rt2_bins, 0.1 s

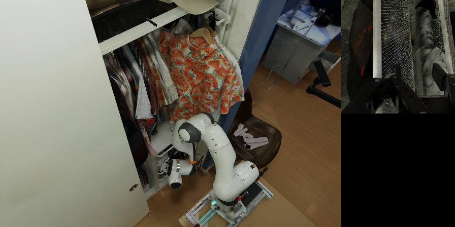R 478 9 -131, 71 -51 -49, -56 2 -83, 50. Camera -71 483 1409, 45 -37 -81, -64 -77 0

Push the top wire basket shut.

0 128 128 128 128 128 128 112
